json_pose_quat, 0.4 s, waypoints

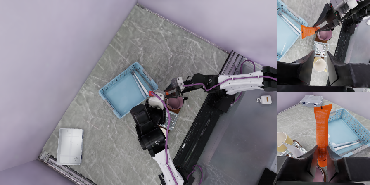R 300 -81 199, 68 71 -18, 71 -70 -5, 21. L 287 10 336, 0 -76 -65, -92 -25 29, 34. Camera 337 130 1233, 8 -15 -99, -86 -50 1
{"right": {"position": [0.300, -0.081, 0.199], "rotation": [0.266, -0.714, -0.282, -0.583], "gripper": 0.021}, "left": {"position": [0.287, 0.010, 0.336], "rotation": [0.348, 0.757, -0.502, 0.232], "gripper": 0.034}}

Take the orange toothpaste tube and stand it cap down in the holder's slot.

{"right": {"position": [0.279, -0.067, 0.239], "rotation": [0.337, -0.630, -0.343, -0.610], "gripper": 0.000}}
